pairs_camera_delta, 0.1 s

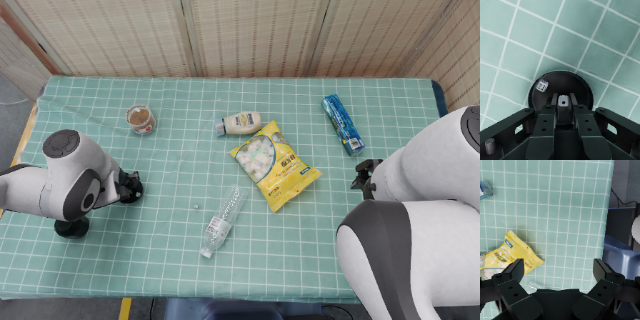R 228 96 551, 1 36 93, 3 93 -36, 85. L -339 89 867, 2 37 93, -94 32 -11, 13. Camera 860, -2 -37 -93

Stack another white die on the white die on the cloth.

L: grip=-13
